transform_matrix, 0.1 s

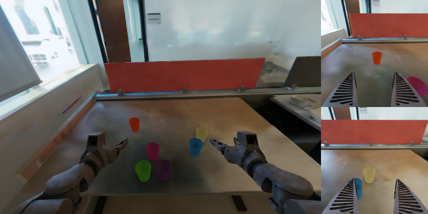R 509 -264 193, 91 0 -42, 0 -100 0, 106. L 509 265 193, 91 0 -42, 0 -100 0, 105. Base. Camera 50 23 668, 85 2 -52, 1 -100 -2
right matrix: 0.423 0.000 0.906 0.509 -0.001 -1.000 0.000 -0.264 0.906 0.000 -0.423 0.193; gripper: 0.106
left matrix: 0.421 -0.002 0.907 0.509 -0.004 -1.000 0.000 0.265 0.907 -0.004 -0.421 0.193; gripper: 0.105
base: 0.000 0.000 0.000

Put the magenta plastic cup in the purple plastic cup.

right matrix: 0.421 0.008 0.907 0.511 -0.002 -1.000 0.010 -0.259 0.907 -0.006 -0.421 0.194
left matrix: 0.423 -0.001 0.906 0.509 -0.005 -1.000 0.001 0.265 0.906 -0.005 -0.423 0.193; gripper: 0.106
